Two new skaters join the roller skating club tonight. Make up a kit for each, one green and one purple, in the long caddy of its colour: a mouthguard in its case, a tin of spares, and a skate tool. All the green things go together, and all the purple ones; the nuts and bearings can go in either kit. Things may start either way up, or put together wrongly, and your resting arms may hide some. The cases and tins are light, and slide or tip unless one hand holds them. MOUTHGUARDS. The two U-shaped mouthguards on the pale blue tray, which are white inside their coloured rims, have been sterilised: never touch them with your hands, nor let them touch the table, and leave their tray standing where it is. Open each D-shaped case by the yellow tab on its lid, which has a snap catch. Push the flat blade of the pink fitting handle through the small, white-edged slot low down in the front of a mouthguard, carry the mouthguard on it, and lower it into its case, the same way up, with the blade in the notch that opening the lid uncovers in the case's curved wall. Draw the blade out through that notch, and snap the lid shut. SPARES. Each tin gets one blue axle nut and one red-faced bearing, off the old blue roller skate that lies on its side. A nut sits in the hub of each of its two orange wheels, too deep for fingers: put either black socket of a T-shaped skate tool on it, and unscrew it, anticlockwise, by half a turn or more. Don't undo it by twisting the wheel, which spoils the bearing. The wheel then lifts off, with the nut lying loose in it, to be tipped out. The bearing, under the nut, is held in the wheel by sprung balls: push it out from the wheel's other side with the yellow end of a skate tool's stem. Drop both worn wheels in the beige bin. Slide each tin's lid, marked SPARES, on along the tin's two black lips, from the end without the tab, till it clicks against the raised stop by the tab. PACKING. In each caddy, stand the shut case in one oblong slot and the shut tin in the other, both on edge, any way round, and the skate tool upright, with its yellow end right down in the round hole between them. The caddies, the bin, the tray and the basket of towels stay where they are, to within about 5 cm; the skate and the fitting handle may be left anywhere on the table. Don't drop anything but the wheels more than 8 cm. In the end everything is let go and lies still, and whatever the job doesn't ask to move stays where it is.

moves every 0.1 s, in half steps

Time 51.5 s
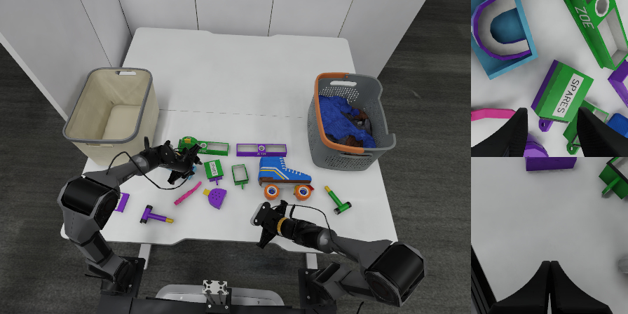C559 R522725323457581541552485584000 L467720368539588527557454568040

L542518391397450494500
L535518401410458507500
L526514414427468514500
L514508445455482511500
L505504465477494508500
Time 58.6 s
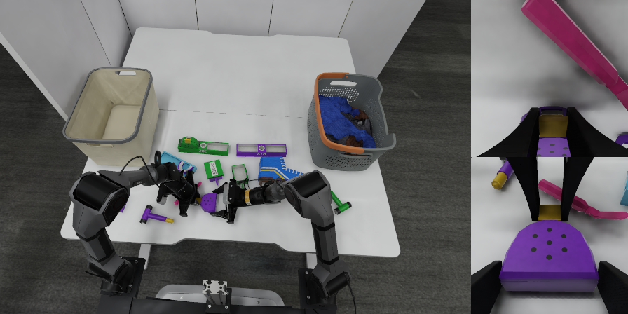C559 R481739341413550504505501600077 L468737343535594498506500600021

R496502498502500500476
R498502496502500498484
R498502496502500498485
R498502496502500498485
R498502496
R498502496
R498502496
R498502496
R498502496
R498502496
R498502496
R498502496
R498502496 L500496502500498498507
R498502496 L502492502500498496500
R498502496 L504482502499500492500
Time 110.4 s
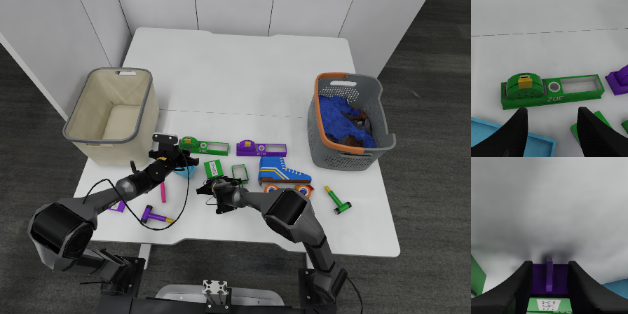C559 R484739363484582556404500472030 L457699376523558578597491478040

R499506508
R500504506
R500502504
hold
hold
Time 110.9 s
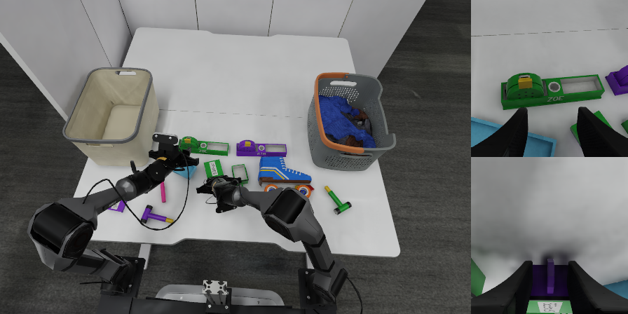C559 R484739364484582556404500472030 L457699376523558578597491478040

hold
R500500500500500500470
R500500500500500500470
R500500500500500500485
hold
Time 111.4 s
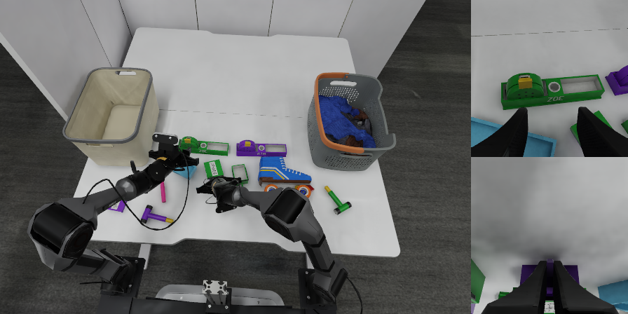C559 R484739364484582556404500472005 L457699377523558578597491478040

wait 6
R500488500
R500476498
R514440499500508506496
R526406502501516514496
R551376508498538530496
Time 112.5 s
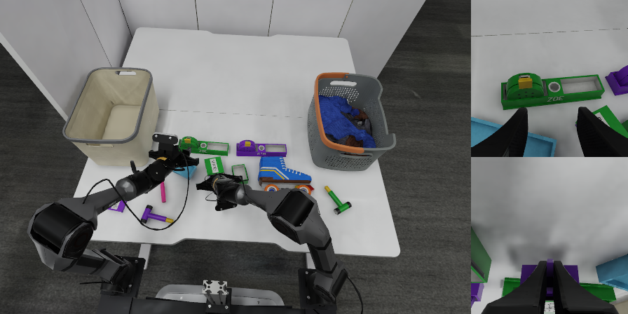C559 R485730364482581556403494478005 L457699377523558578597491478040

R571366509493558545496
R577384506484576555496
R575404504477586564496
R564430501469590567496
R556446498465590567496
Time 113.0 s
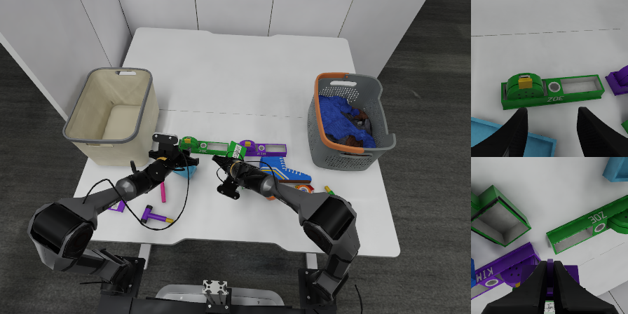C559 R499710367482581556415458533005 L457699377523558578597491478040

R548458496463590567496
R540462499463590569496
R534466501461590569496 L525502488507514512540
R532470502459590567496 L548502474514530523540
R530476500457590565496 L589504451527554540535
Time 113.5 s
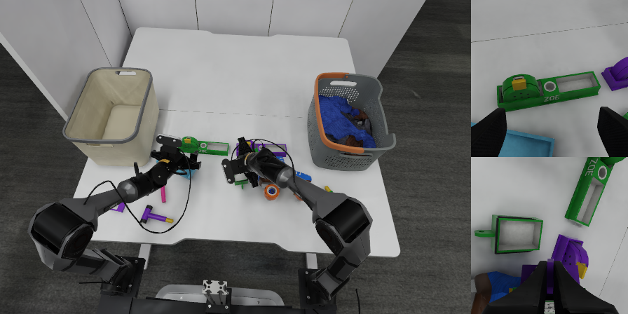C559 R507705367478586546478450583005 L461699374526556579595499469079

R528480500455590566496 L617506435536570551516
R524484498453588566496 L635506426544578555506
R522486498453588564496 L639508425548580553500
R520488498451588562496 L639510425552580548500
R520490498449588562496 L639510423553580544500
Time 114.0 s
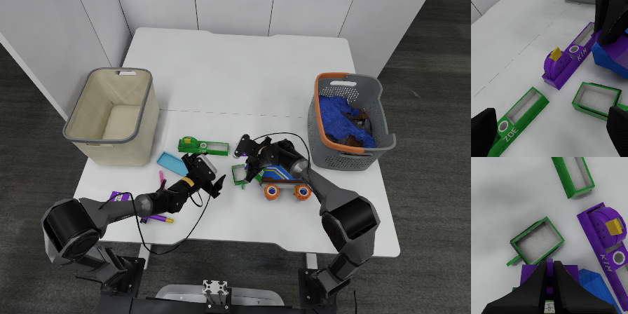C559 R513705367468589534550486585005 L488700359551544573560543432090

R518494501446586560496 L619508433547568533500
R516498499444584560496 L598510442538556525500
R516504497440584559496 L560506467523532514500
R516510495436582559496 L533504483513516507500
R514516493432582557496 L518500497506506502500
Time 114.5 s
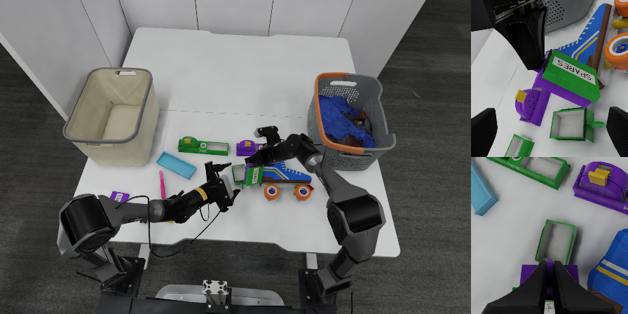C559 R518705369451584525585539535005 L501701351566539564532563429090

R511518491432580557496 L512500501
R509518491430578557496 L512502499
R510516493430578559496 L512502499
R510516495428576560496 L510502499
R510516493426574560496 L506500500
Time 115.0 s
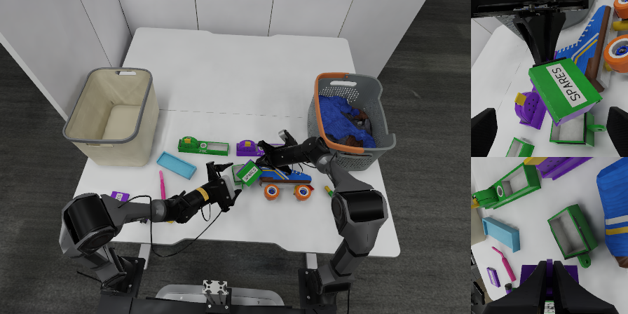C559 R522709370435572522562568461005 L503701351567538564532563429090

R506512494438562553496
R504508494447552544496
R497502492468530528496
R493498492483514515496
R491496491493502509496
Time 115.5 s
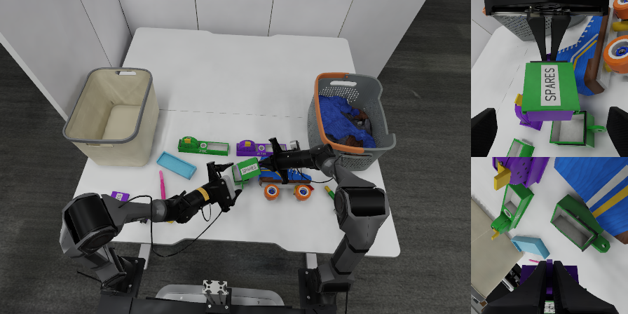C559 R524711370428564525533564430005 L503701351567538564531564430090

R491496491494500506496
R491496489496498506496
R491496491496498504496
R493498490
R496498494
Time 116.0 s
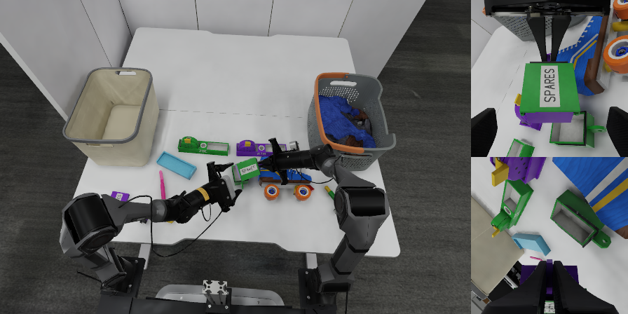C559 R523711369426563523532563429005 L503701351567538564531564430090

R498500496
hold
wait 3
L515510519
L531520536
L538524545
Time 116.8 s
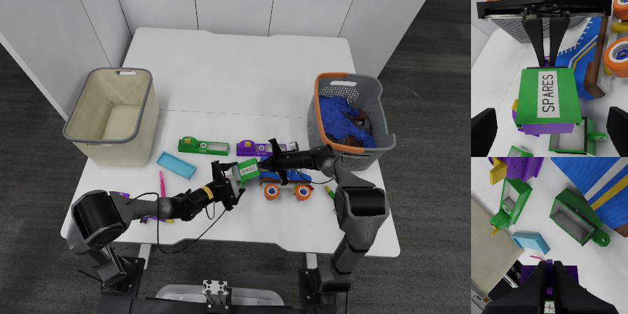C559 R523711369426563523532563429005 L507703353567538563530564429090

L534524548
L527520540
L521516533
L509508519
L501502512
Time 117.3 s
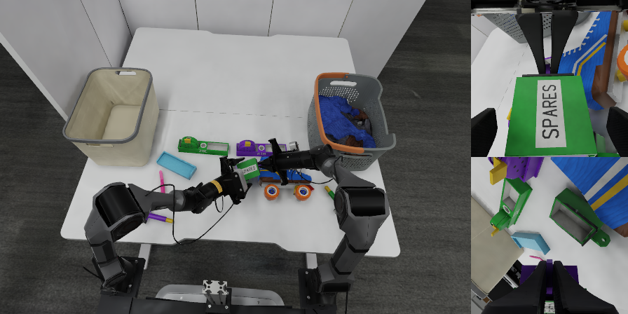C559 R523711369426563523532563429005 L512707359567538563530565430090

L496500506498498498463
L496500506498498498463
L494500506498498500478
L494502506498498500490
L496502504498498500490
L496502502498498500490
L496502502
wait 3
R511500511504506498496 L492510499498500500490
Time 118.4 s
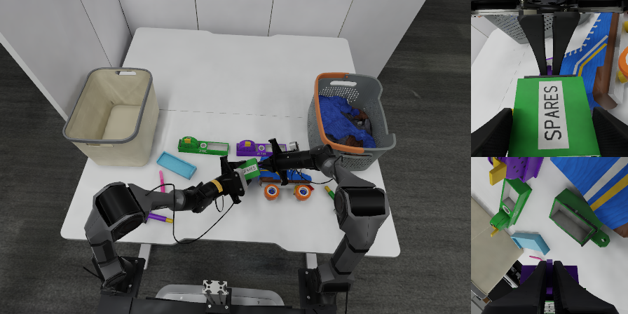C559 R523711369426563523532563429005 L512707360567538563530564429064

R520502523506510494496 L488520497496498498490
R528504532509514491496 L482528495494498498490
R539504543511518487496 L477534494494498498490
R537502539509516489496 L473532488490492507490
R537502537509516491496 L471530482487488515490
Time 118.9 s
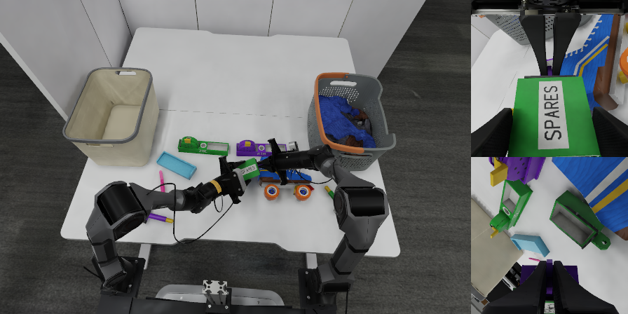C559 R522711369427564524533563430005 L512707360568537564531564430064

R537500535509516491496 L462532481489498513490
R539500537507516491496 L453532484491512509490
R543502539507518491496 L452534480487506513490
R541500537507516491496 L460530473483496517490
R526496526508510493496 L464528475490494507490
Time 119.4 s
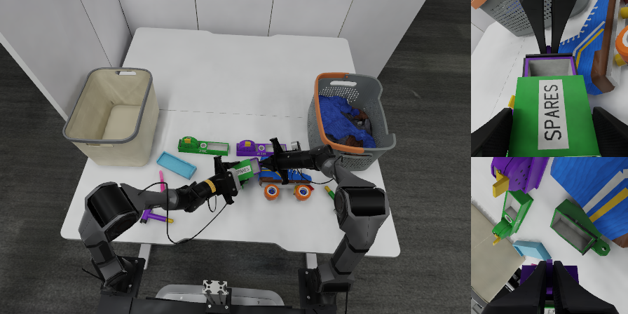C559 R524712371428565526531563429005 L507708359566541562528564428064

R520496523508508493496 L460528477497496492490
R513496513506504498496 L468518478499496492490
R500494500502498502496 L480506479
R474490476497488508496 L500490480500496502490
R449486456491478515496 L508478479
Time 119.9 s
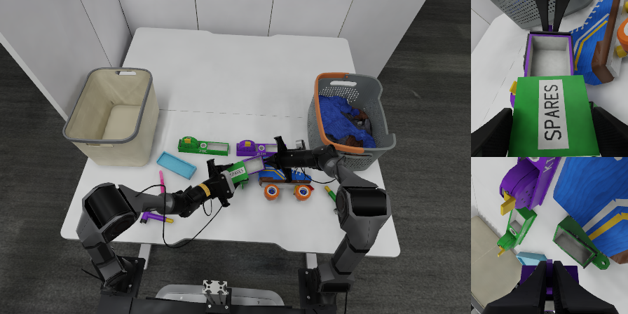C559 R528712374432566531529564429005 L502709358564540565534562429064

R449488458491478513496 L496480478
R455490463493482511496 L484486477506506502490
R462492469493486509496 L474492476504508500490
R464494469492486507496 L468496476504508500490
R464494469494486506496 L466494478504508500490
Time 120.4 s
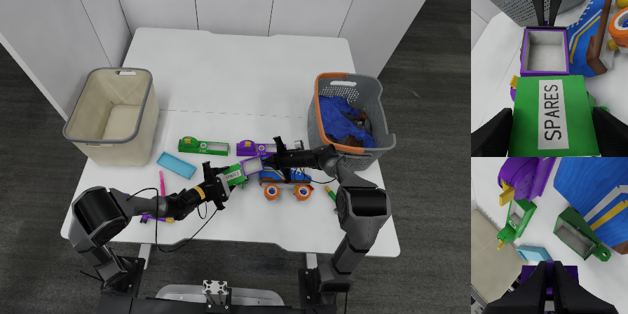C559 R527711372429565528529564428005 L497709354565541564531562428064

R464494471494486506496 L466490480506508498490
R472496474496488506496 L479488484506506496490
R485498483496492504496 L493488486506504496490
R493502490 L501486490506504498490
R498504496 L503486492506504498490
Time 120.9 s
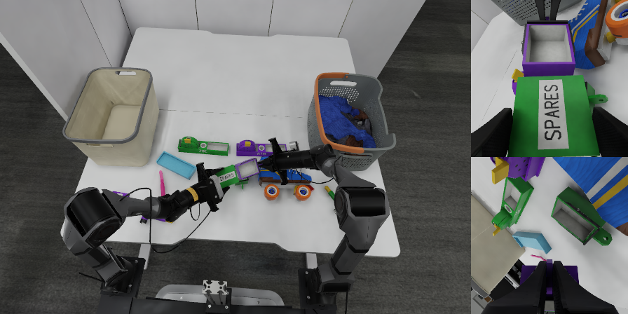C559 R523710369426563523531563429005 L494708353566540564531563428064

R500504498 L503488492504504498490
L503490492
L504492494
L502494494
L502498496
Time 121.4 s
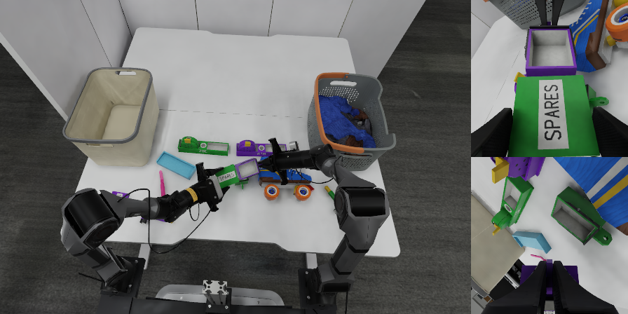C559 R523710369426563523531563429005 L494707353567539564531563429064

L502500498
L502500498
hold
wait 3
L489496491
L478492480
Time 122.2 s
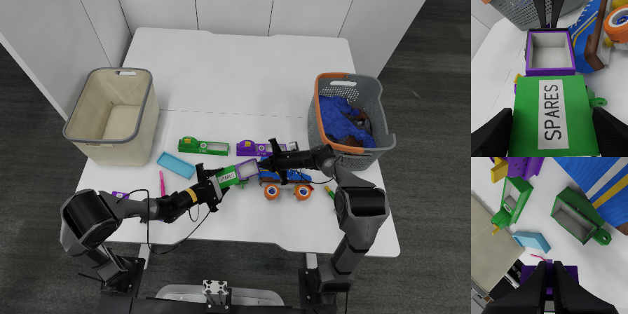C559 R523710369426563523531563429005 L493706351567539563530564429064

L483494483
L491498491
R517486483511492485496
R535474463520482472496
R561462435532468451496 L515520483490504497490
